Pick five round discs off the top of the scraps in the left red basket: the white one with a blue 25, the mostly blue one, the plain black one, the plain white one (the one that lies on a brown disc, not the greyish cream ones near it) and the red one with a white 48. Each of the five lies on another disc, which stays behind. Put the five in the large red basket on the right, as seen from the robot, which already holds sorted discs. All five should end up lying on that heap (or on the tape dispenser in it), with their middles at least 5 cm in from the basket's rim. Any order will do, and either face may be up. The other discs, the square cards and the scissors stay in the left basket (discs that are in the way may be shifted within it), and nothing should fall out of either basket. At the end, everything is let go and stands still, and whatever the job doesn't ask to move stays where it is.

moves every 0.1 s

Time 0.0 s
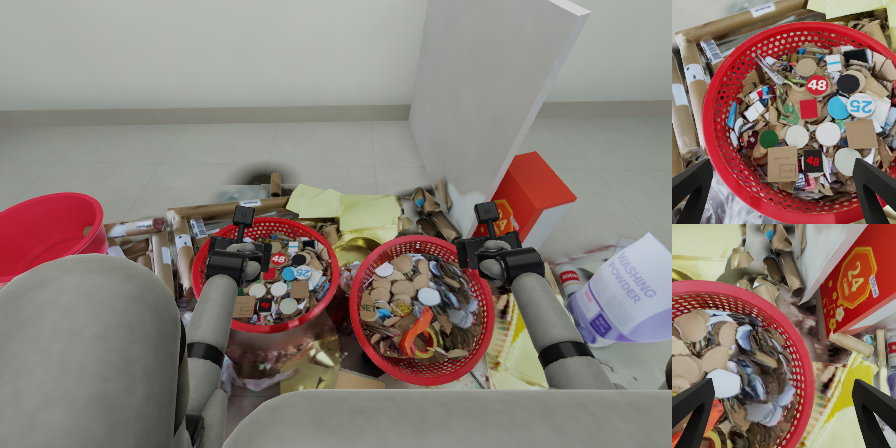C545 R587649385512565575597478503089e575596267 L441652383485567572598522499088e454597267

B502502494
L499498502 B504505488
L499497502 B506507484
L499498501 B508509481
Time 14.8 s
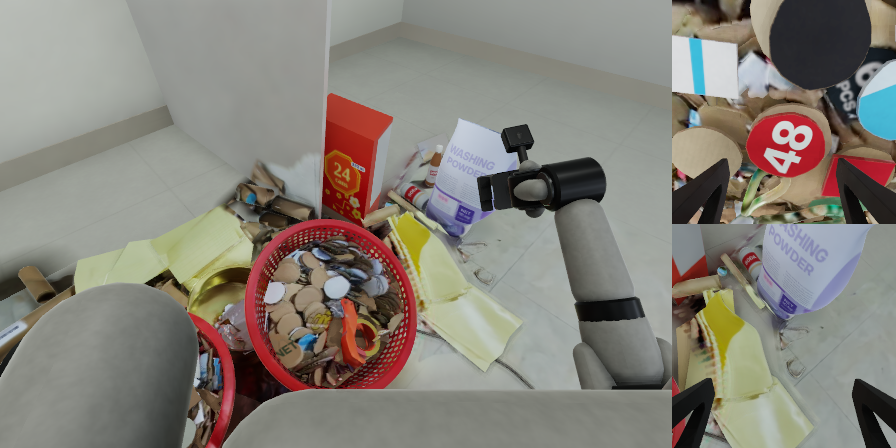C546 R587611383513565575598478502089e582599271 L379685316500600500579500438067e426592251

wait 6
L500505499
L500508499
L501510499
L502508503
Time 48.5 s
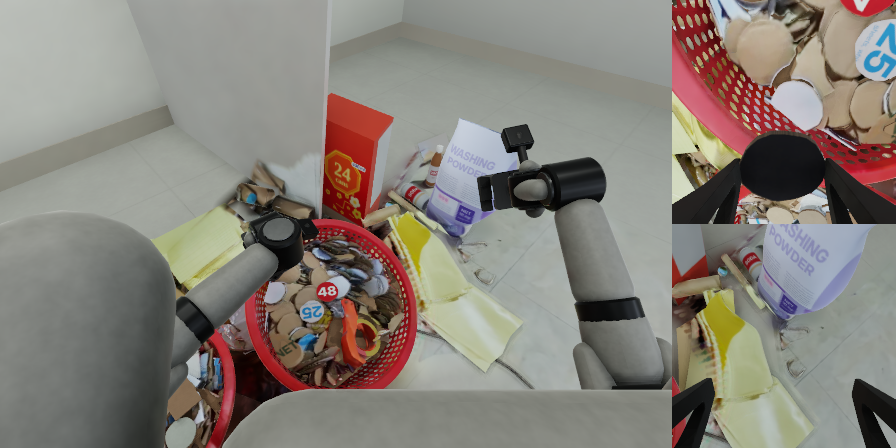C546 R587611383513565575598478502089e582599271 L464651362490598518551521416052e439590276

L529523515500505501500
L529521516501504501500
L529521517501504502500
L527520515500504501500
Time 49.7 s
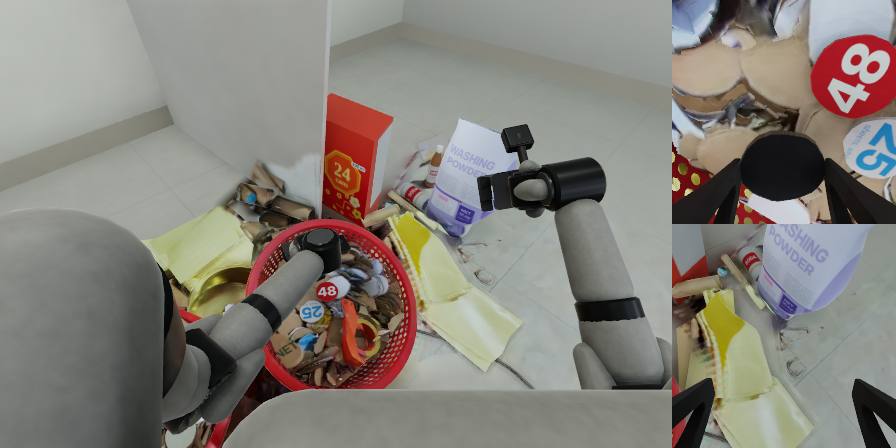C546 R587611383513565575598478502089e582599271 L479670369489598516545520413052e459595284

L502507503
L503507503
L504507504
L504504504
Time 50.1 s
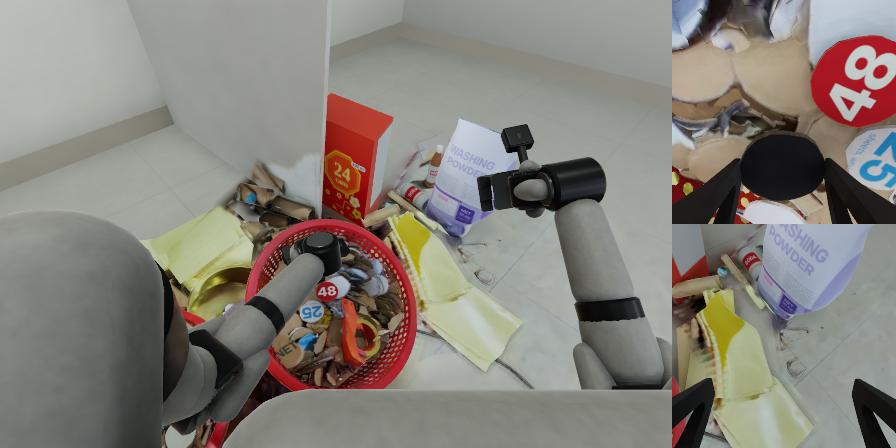C546 R587611383513565575598478502089e582599271 L479672369489598516545520413052e461595284

L503501503
L503499504
L503499504
L503499504
L503499504
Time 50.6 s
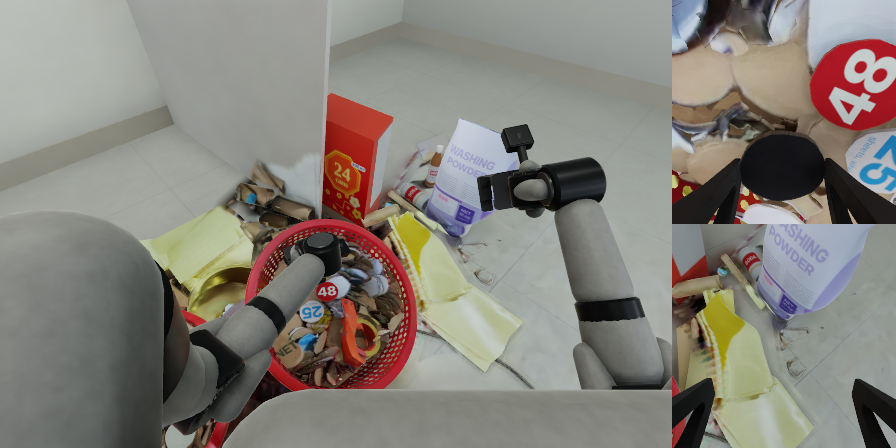C546 R587611383513565575598478502089e582599271 L479673369489598517544520413052e461595284

L502499502
hold
hold
hold
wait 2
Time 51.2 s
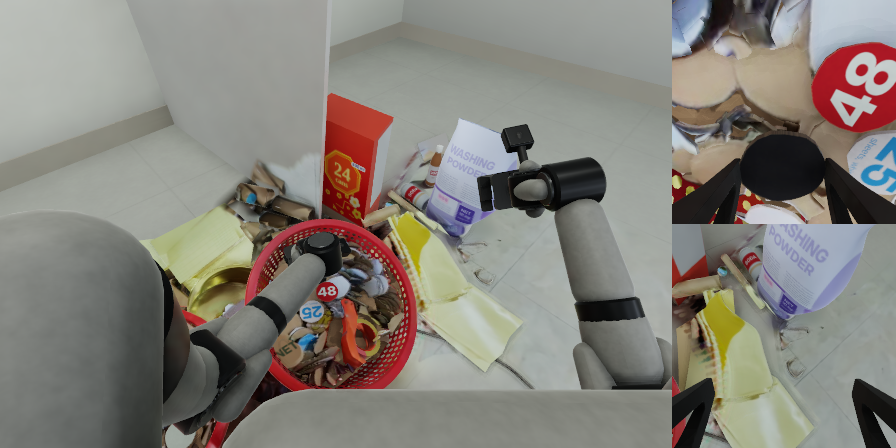C546 R587611383513565575598478502089e582599271 L479672370489598517544521413052e461595284

L500501500499500500515
L499501500499500500515
L500501500500500500511
L501501500
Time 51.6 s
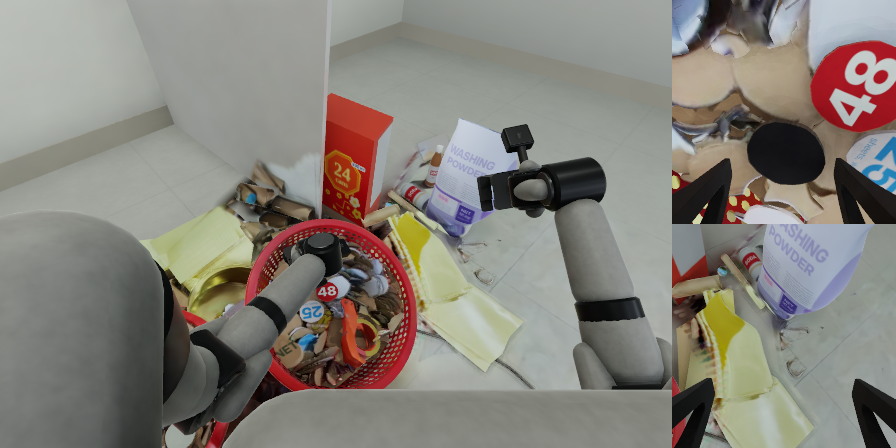C546 R587611383513565575598478502089e582599271 L479673370489598517544520412064e461595284

hold
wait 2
L500490500
L499481499
L484469485501498499500
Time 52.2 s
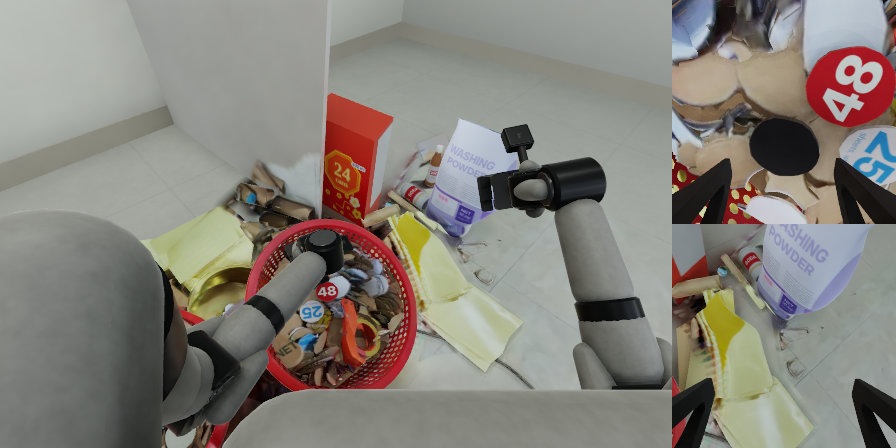C546 R587611383513565575598478502089e582599271 L481670369490598517544520412064e460595283

L467463473503496499500
L457465463502494500500
L457474455499494500500
L460474455498494498500
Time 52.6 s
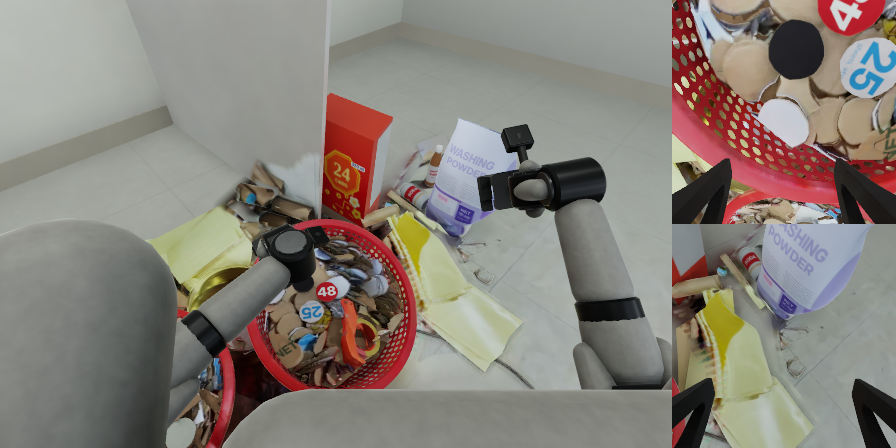C546 R587611383513565575598478502089e582599271 L468652360490597523549525417064e441592274

L460469459499494498500
L462486464499493499500
L467504467498494499500
L475516468496495499500
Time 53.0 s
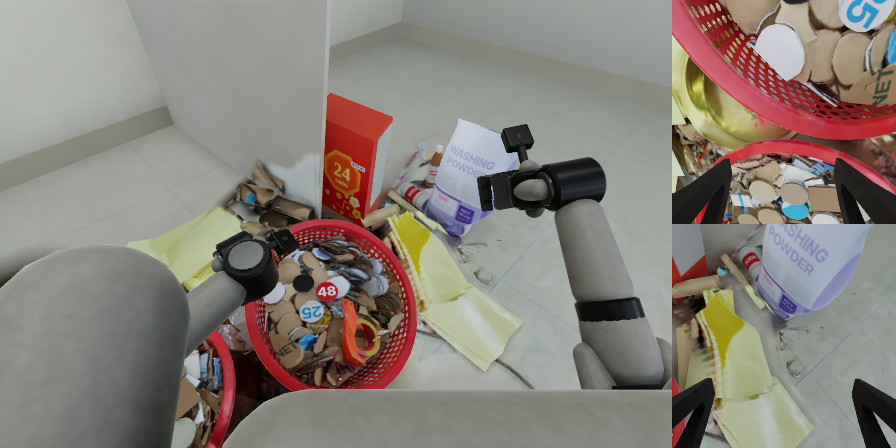C546 R587611383513565575598478502089e582599271 L455644347492597522557523421064e428588262

L476518470497496499500
L477517473498496499500e500512465
L475520471498495499500e503513463
L479524467496496498500
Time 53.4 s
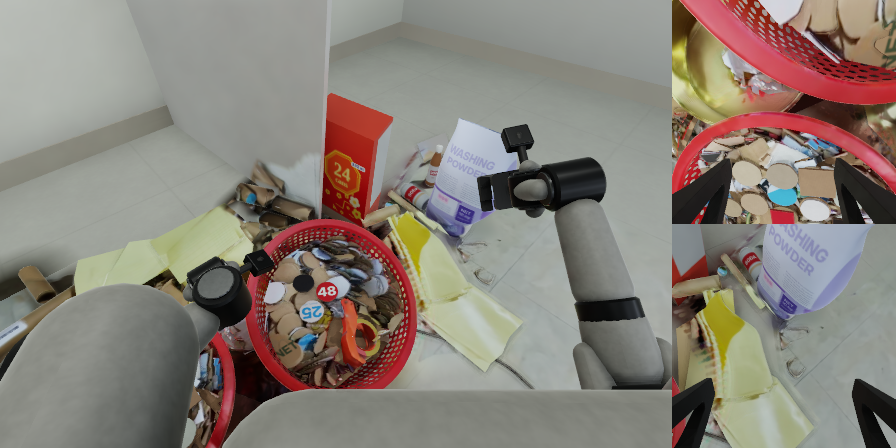C546 R587611383513565575598478502089e582599271 L444650338491597520562521424064e427592249

L479521470496496498500
L477519472497496498500
L478519472497496498500
L479520471496496498500
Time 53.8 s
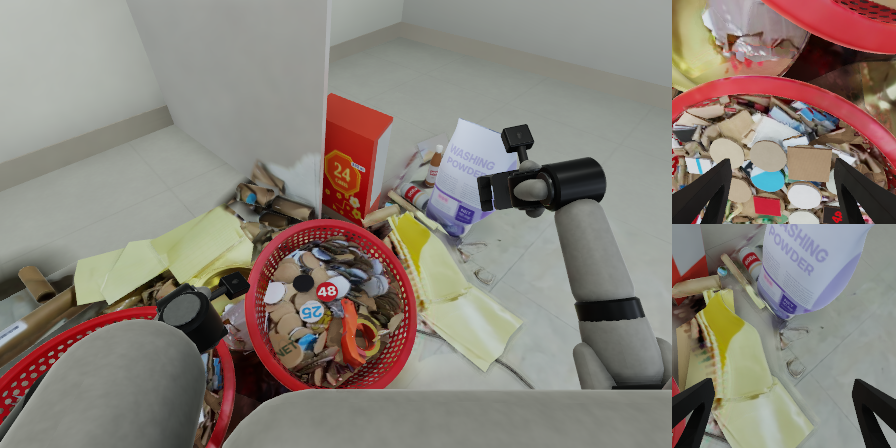C546 R587611383513565575598478502089e582599271 L433657326492598516567517428064e428594236

L480520471496496498500
L478519473497495498500
L479520472496495497500
L478521471496495497500
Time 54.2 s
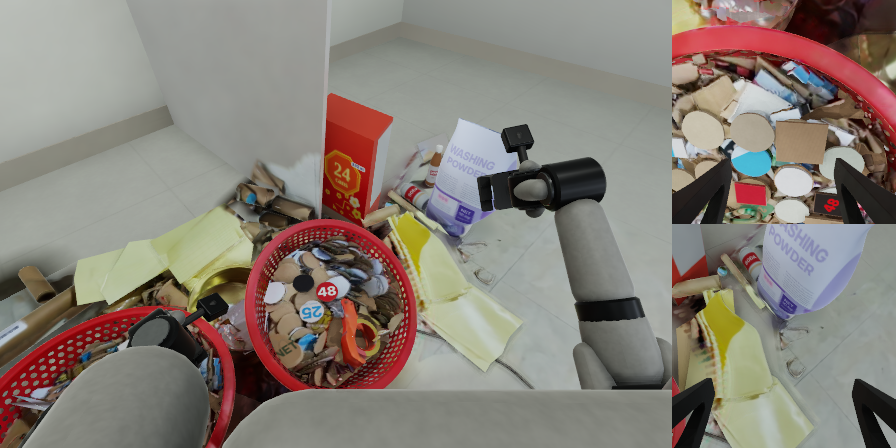C546 R587611383513565575598478502089e582599271 L425663318494599512571513430064e430595228

L478519472496496497500
L478519473496496497500
L478520473496496497500
L478519473496496497500
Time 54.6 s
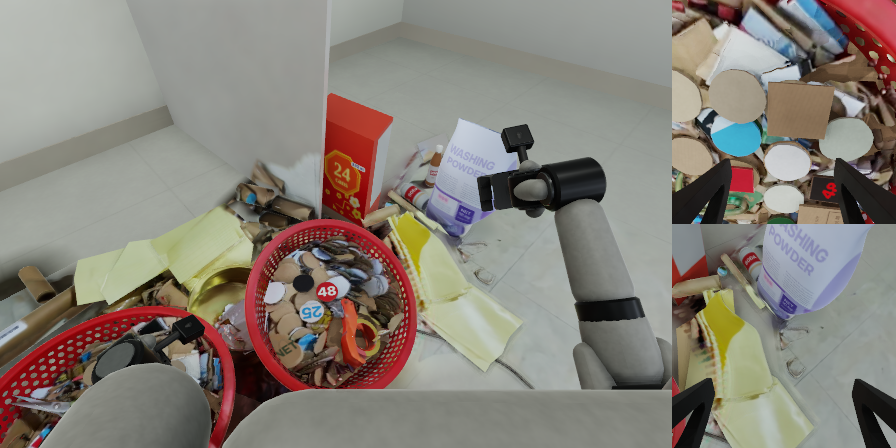C546 R587611383513565575598478502089e582599271 L416669309497600507574507433064e433596222

L478519473497496497500
L480517475497496497500e510504490
L487512482498497498500
L492513488498498498500
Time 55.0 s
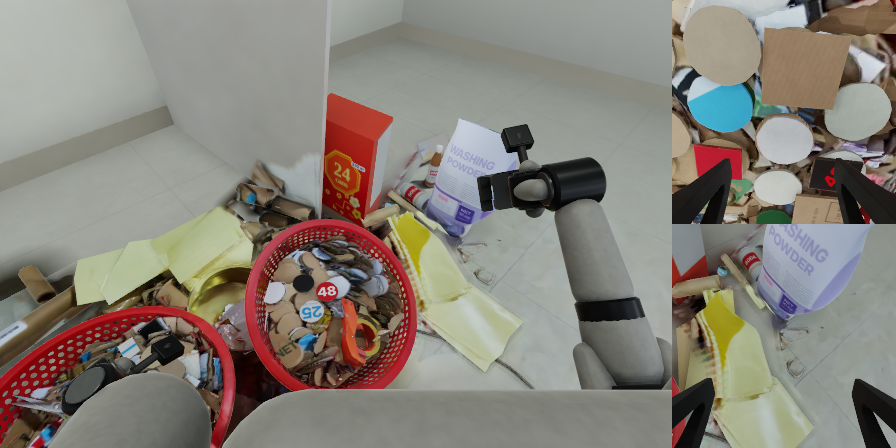C546 R587611383513565575598478502089e582599271 L408676300499600504577503436064e436597218

L493514491498499498500
L492515491498498498500
L496511495
L496508499
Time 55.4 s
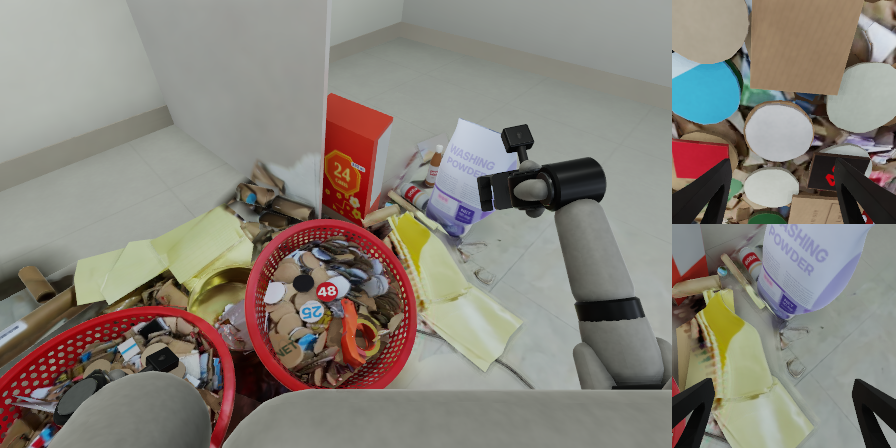C546 R587611383513565575598478502089e582599271 L405681296501600500578500437064e436597218

L499508500
L499508501
L502509501
L502509501e506506503
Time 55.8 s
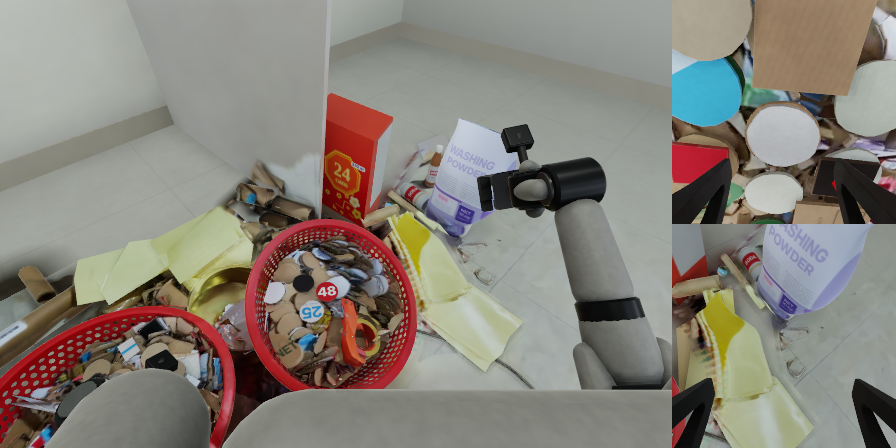C546 R587611383513565575598478502089e582599271 L404683296500600501578500438064e437597219

L502509501e507507504
L501506501
L502503500
hold
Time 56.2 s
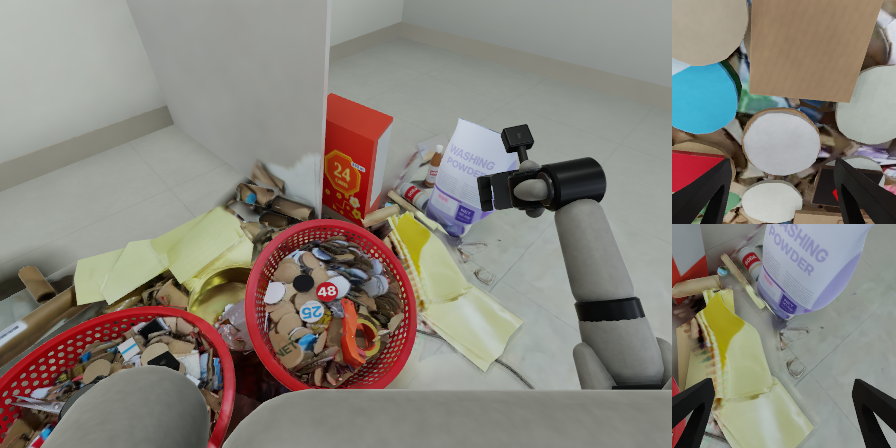C546 R587611383513565575598478502089e582599271 L405685296501600501578500438064e438599220

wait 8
L500505500
L500508500
L499510500
L498509501
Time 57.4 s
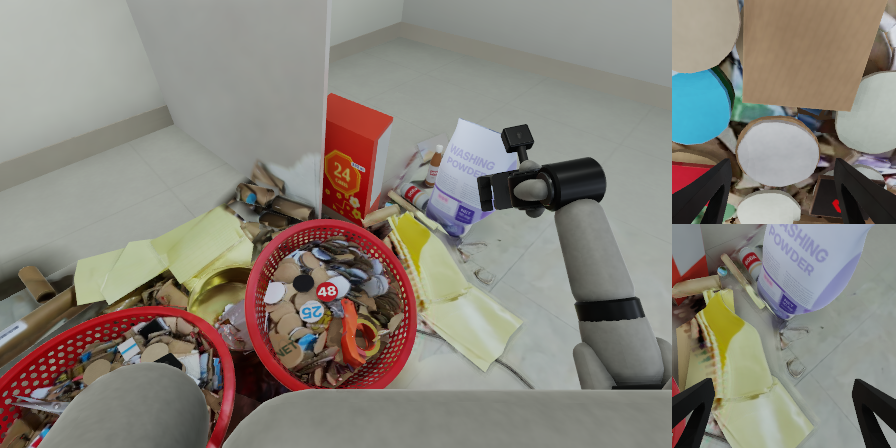C546 R587611383513565575598478502089e582599271 L405687296502600501578499438064e439599221

L498508501
L498508501
L498506500
L499504500
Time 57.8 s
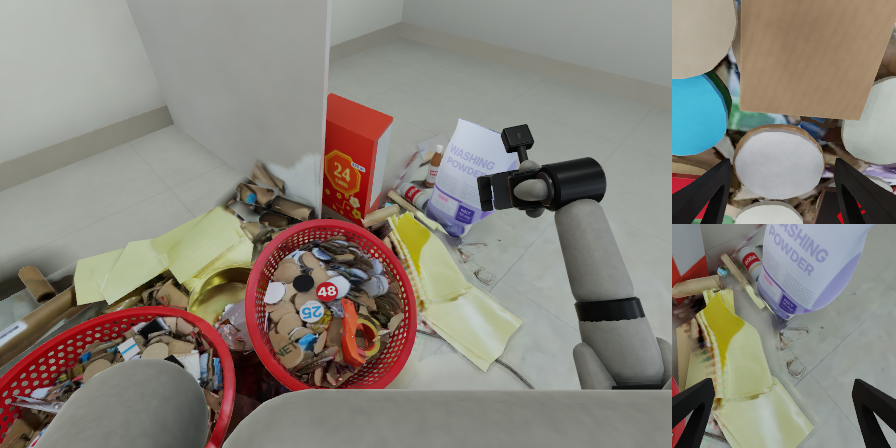C546 R587611383513565575598478502089e582599271 L405690296502600501578499438064e439600222

L499501501
hold
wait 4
L499501500500500500482
L499501500500500500482
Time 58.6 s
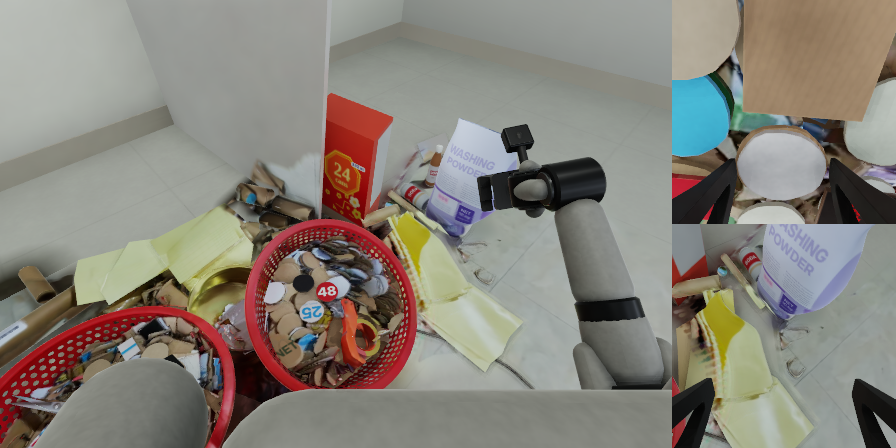C546 R587611383513565575598478502089e582599271 L405690296501600501578500438055e439600222

L499501500500500500489
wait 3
L500496500500500500506
L500491500
L500481499
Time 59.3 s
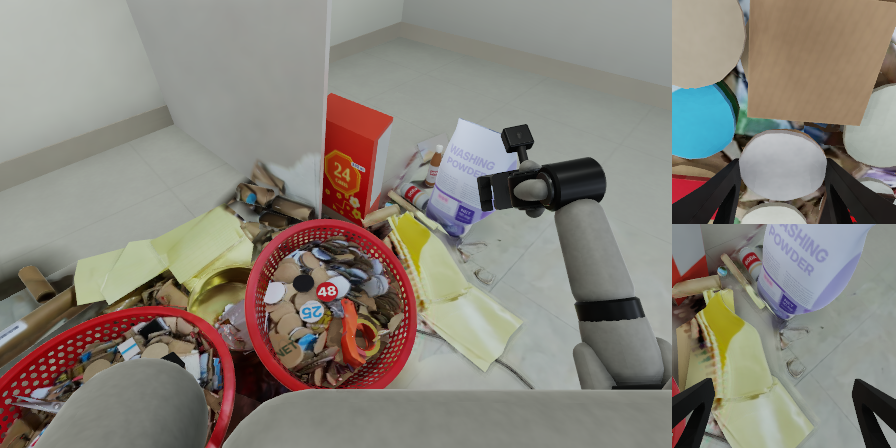C546 R587611383513565575598478502089e582599271 L405689297501600502578500437052e439600222

L499474497
L498484496
L500496496
L501501495
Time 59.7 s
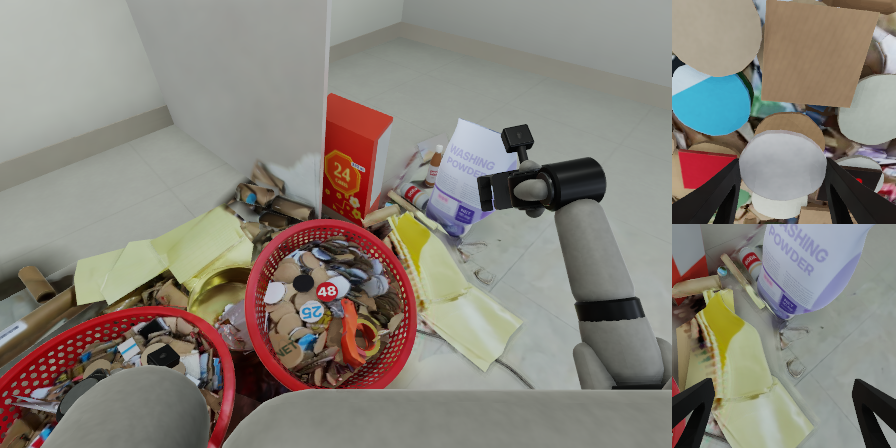C546 R587611383513565575598478502089e582599271 L405682298501600503578501437052e438599220

L501501495
L500501495
L499500497
hold
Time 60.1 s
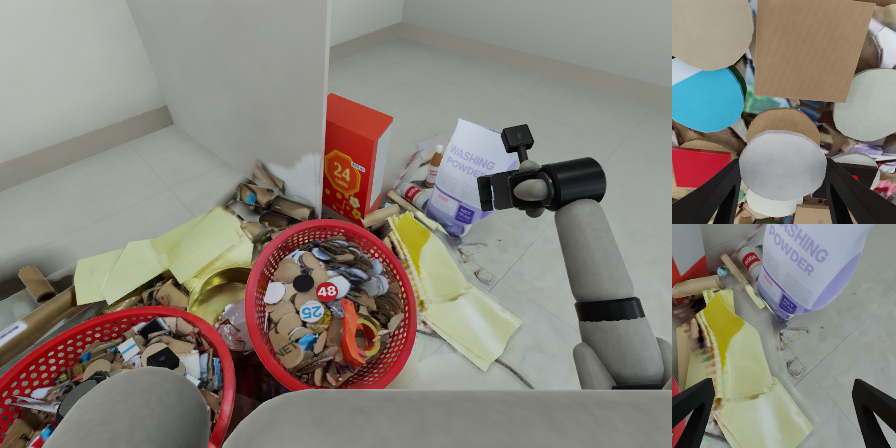C546 R587611383513565575598478502089e582599271 L405682297501600502578500437052e438599219

hold
hold
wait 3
L511491511501501501500
L521481522502502502500
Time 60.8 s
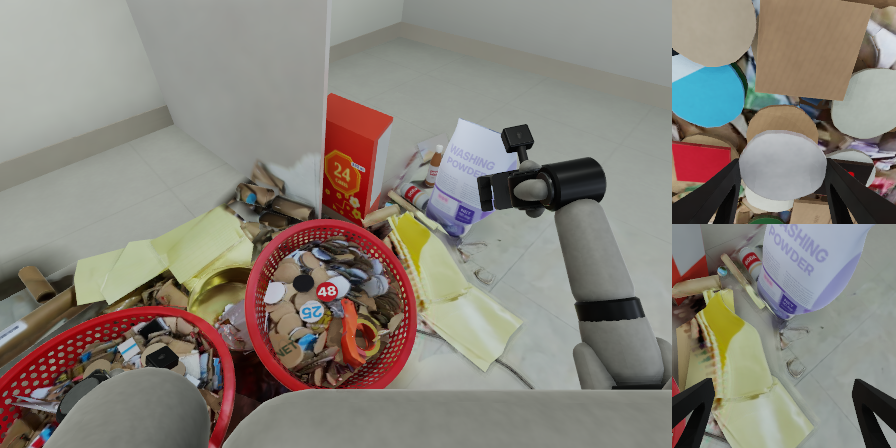C546 R587611383513565575598478502089e582599271 L407680298500600502579501438052e438598220

L532472535504505503500
L536469539505505503500
L536465542506506504500
L536464542506507504500
